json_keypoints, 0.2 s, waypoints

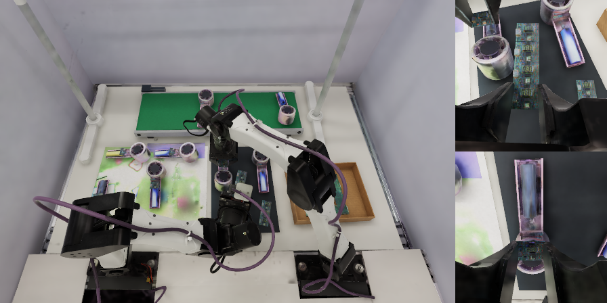R 313 18 86, 26 0 -96, 0 -100 0, 27. L 184 -26 87, 94 -19 -30, -20 -98 -2, 28. Camera -113 9 851, 52 0 -86, 2 -100 2
{"right": {"points": [281.7, 18.7, 201.6, 313.2, 42.0, 85.7, 313.3, -5.1, 85.8]}, "left": {"points": [71.4, -3.6, 122.6, 179.0, -49.4, 86.4, 188.6, -2.7, 87.6]}}

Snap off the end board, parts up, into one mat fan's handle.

{"right": {"points": [287.0, 19.8, 197.2, 326.2, 29.5, 83.8, 326.8, 9.5, 84.0]}, "left": {"points": [71.5, -5.5, 124.0, 181.7, -38.0, 88.0, 185.8, -18.4, 88.3]}}
